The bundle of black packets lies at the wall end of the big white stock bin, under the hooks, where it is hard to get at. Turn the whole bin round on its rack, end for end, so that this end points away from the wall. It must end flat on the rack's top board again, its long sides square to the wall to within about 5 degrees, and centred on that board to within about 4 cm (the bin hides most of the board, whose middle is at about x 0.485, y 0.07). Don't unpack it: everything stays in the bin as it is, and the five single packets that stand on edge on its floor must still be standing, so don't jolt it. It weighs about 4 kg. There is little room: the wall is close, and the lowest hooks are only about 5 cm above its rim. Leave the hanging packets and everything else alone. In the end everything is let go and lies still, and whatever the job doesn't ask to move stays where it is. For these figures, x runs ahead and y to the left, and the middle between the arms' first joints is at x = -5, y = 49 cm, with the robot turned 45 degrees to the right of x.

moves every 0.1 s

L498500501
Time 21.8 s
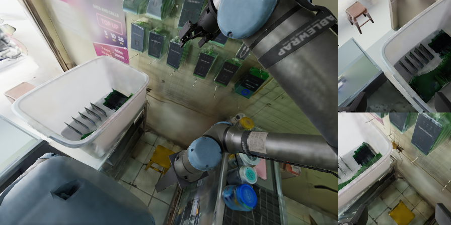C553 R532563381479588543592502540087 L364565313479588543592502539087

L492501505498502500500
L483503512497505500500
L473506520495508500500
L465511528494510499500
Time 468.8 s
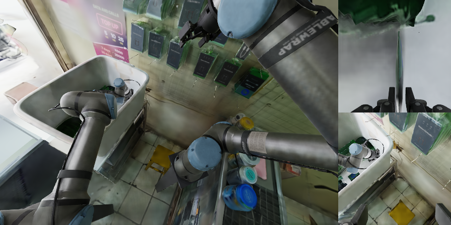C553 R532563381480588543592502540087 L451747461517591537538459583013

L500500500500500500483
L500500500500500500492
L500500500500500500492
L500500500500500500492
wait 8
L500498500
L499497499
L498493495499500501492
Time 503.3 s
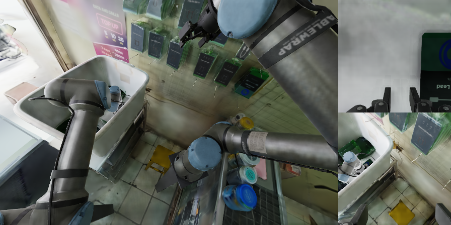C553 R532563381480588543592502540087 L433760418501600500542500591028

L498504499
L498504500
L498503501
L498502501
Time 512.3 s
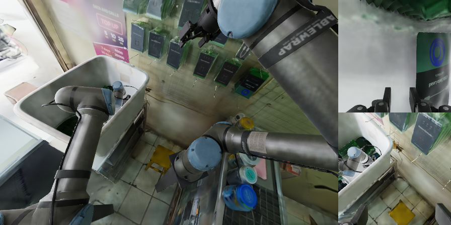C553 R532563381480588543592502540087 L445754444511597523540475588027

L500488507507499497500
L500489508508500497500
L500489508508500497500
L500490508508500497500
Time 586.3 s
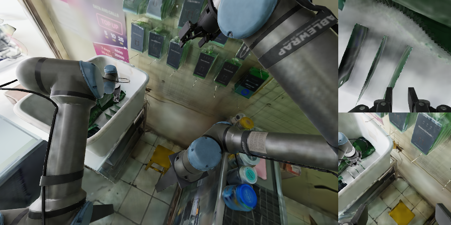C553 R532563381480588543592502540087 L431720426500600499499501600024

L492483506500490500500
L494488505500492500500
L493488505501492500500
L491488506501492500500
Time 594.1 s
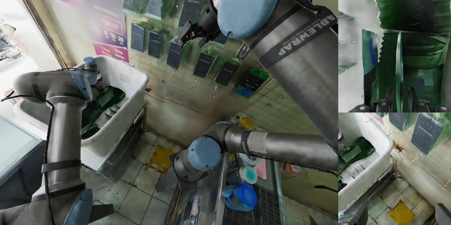C553 R532563381480588543592502540087 L392725445500600499409500540024

L501503500
L500502500
L501503500
L501503500
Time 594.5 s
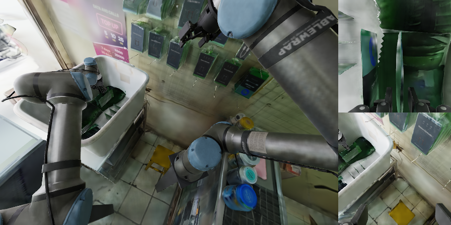C553 R532563381480588543592502540087 L392726445500600499409500540024

L500502501
L500501501
L500502501
L501502500
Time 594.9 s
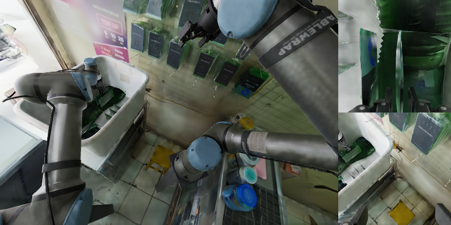C553 R532563381480588543592502540087 L392727445500600499409500540024

L501502500500500500491
L500500501501500500491
L500500501500500500492
hold
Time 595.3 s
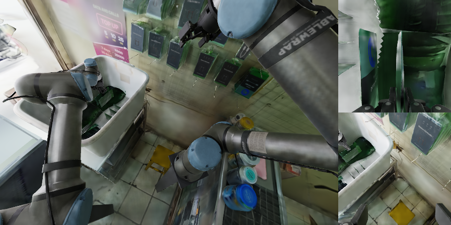C553 R532563381480588543592502540087 L392727445500600499409500540014

hold
hold
hold
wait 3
L501500500500500500485
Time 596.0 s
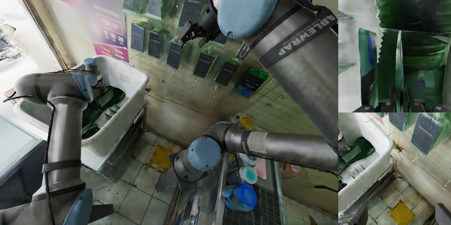C553 R532563381480588543592502540087 L392727445500600499409500540014

L501500500500500500485
L500500500500500500486
L500500500500500500492
L500500500500500500492
L500500500500500500492
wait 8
L500498500
L500496500
L500490500
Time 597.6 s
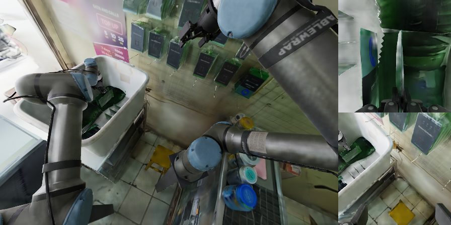C553 R532563381480588543592502540087 L393727445500600499409501541009

L500484500
L499480501
L499484501
L500484502
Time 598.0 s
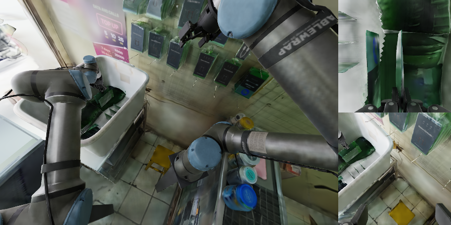C553 R532563381480588543592502540087 L393722445500600499409501541009

L500484501
L500480501
L500480501
L500480501
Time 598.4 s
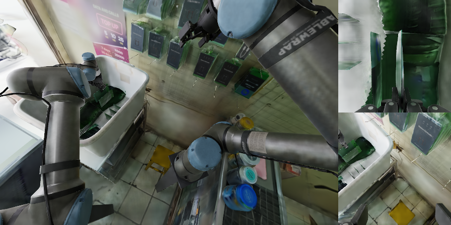C553 R532563381480588543592502540087 L393716445500600499409501541009

L500487501
L501486501
L502485501
L502480500
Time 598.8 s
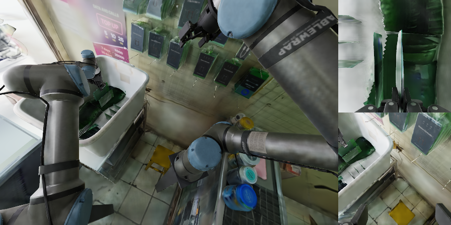C553 R532563381480588543592502540087 L393712445500600499409501541009

L502481500
L502480500
L501486501
L502486500
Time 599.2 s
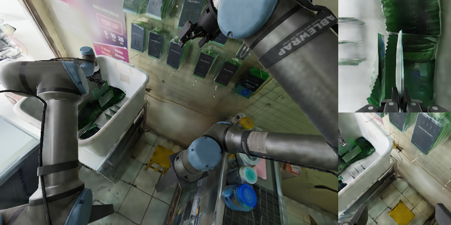C553 R532563381480588543592502540087 L393707445500600499409501541009

L504485500
L505481499
L506481499
L505481499
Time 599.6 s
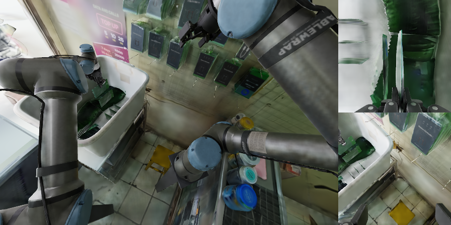C553 R532563381480588543592502540087 L395702444500600499409501541009

L504486500
L507490499501504500492
L511492497501507500492
L514489497501510500492
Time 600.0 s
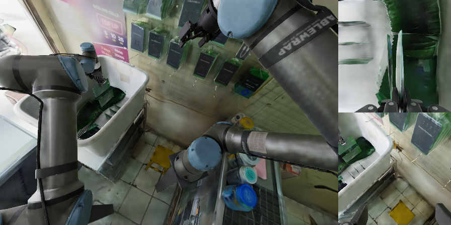C553 R532563381480588543592502540087 L398699443500600499411500546009

L514489498500510500492
L511491498500508500492
L512493498500508500492
L513493498501509500492
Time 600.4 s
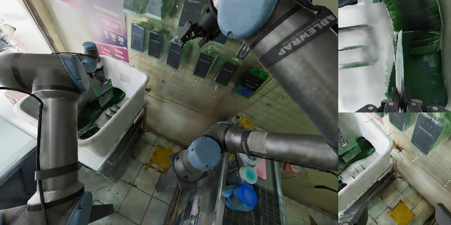C553 R532563381480588543592502540087 L402697442500600499416501555009

L516492499501511500492
L516492499501511500492
L513493500501508500492
L513495499500508500492
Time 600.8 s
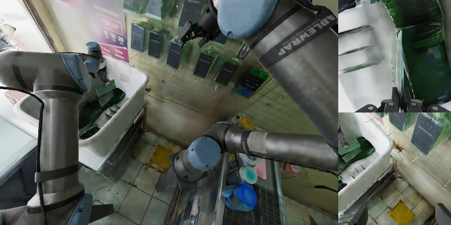C553 R532563381480588543592502540087 L408695441500600499424501565009

L514495500501508500492
L517495499500510500492
L516494500501510500492
L513495500500508500492
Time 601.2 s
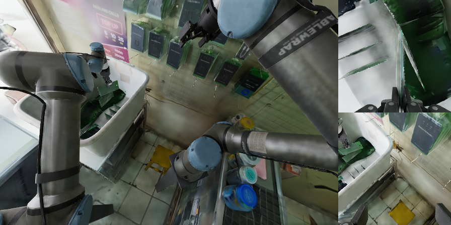C553 R532563381480588543592502540087 L413695440500600499432501573009

L512495501501508500492
L514496500501509500492
L517497500501511500492
L517497500500511500492
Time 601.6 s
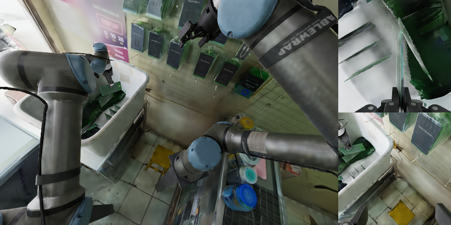C553 R532563381480588543592502540087 L418695440500600499441501581009

L513497501500508500492
L513498501500508500492
L514501500501508500492
L516502500501510500492
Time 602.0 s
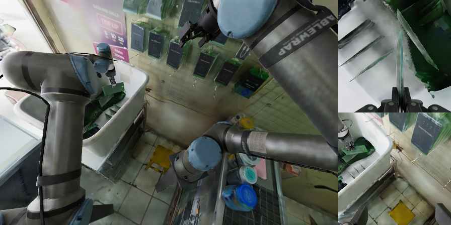C553 R532563381480588543592502540087 L423694440500600500450500587009

L516504499500510500492
L513501500500508500492
L513504500500508500492
L512505500500509500492
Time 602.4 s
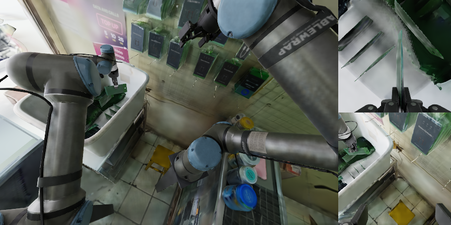C553 R532563381480588543592502540087 L428696439500600500460500592009

L515508500500511500492
L514507500500511500492
L511506500500508500492
L510507501500508500492
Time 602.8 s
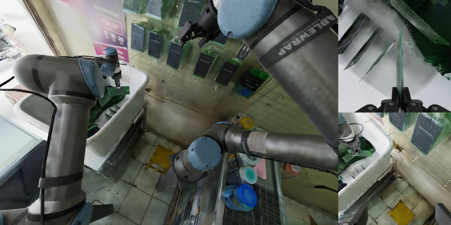C553 R532563381480588543592502540087 L433698439500600499472501596009

L510509501500508500492
L511512500501510500492
L511512500501510500492
L509510500500508500492
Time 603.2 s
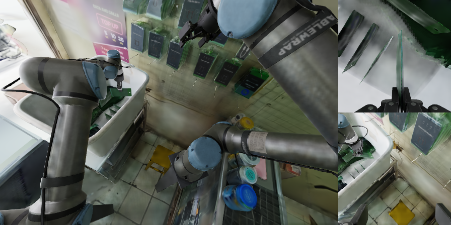C553 R532563381480588543592502540087 L437702439500600500483500599009

L507511500500508500492
L505512501500509500492
L506515500500511500492
L506516500500511500492
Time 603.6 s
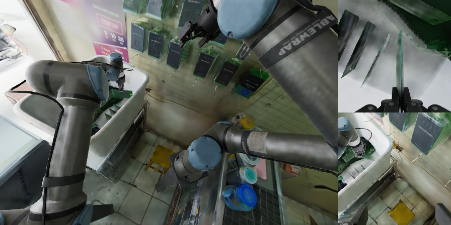C553 R532563381480588543592502540087 L439707439500600499495501600009

L505511500500508500492
L503512501501508500492
L503513500500508500492
L503516500500510500492
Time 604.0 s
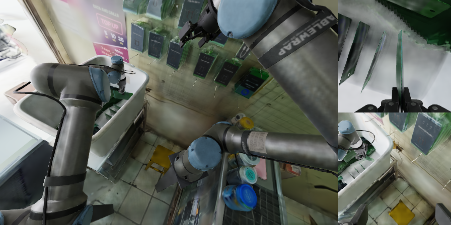C553 R532563381480588543592502540087 L440712439500600500505500600009

L503517500500510500492
L502512500500508500492
L501512501500508500492
L501513501500509500492
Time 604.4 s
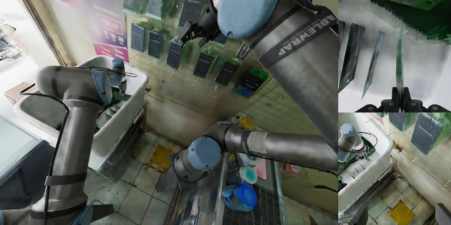C553 R532563381480588543592502540087 L441717439500600499516501599009

L501517500500511500492
L501516500501510500492
L501512501501508500492
L501512501501508500492
